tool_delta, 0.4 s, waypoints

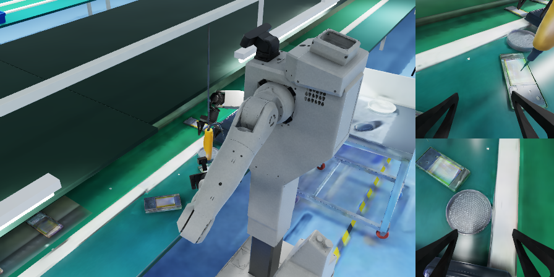R -5 1229 1822, -29 82 -49, -86 1 51, 89. L -39 1247 1488, -35 53 77, 92 2 40, 86. Camera 1316, 0 56 83, 100 0 0

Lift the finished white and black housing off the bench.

R500500500500500500501 L479592519501503497501
